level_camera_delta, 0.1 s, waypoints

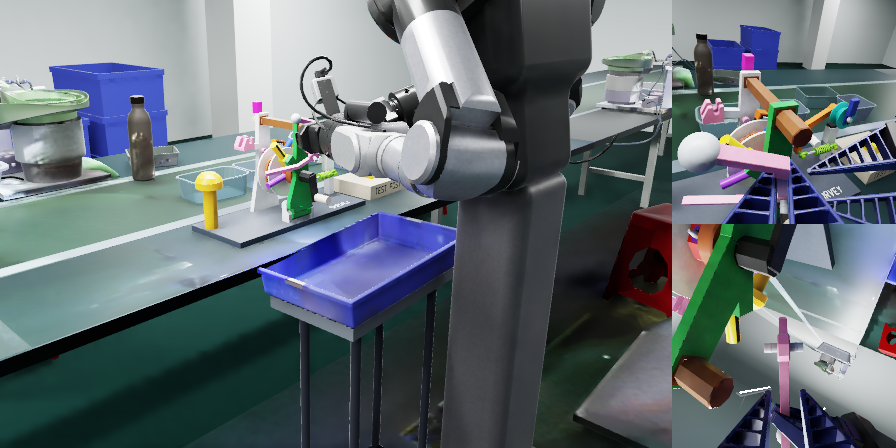R -14 266 1286, -90 38 -23, 40 45 -80, 23. L -43 241 1263, -36 6 93, 92 -15 36, 10. Camera 473, 0 33 94, 100 -1 0

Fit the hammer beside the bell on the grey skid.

R503499501499500500501 L500500499499499499490
